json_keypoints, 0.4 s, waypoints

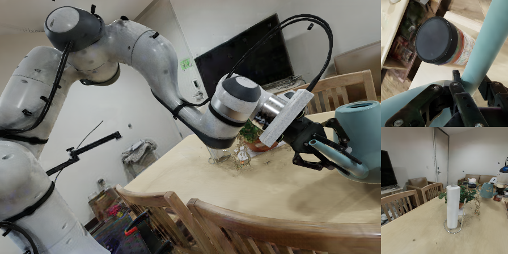R 568 -385 124, 10 -67 -73, -62 53 -57, 24. Camera 159 -549 426, 47 85 -22, 75 -52 -40
{"arm": {"points": [556.4, -303.9, 212.4, 581.7, -396.3, 136.9, 554.4, -372.9, 111.8]}}

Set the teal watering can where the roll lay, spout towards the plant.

{"arm": {"points": [553.5, -301.0, 217.8, 571.9, -385.9, 134.4, 559.6, -374.8, 122.8]}}
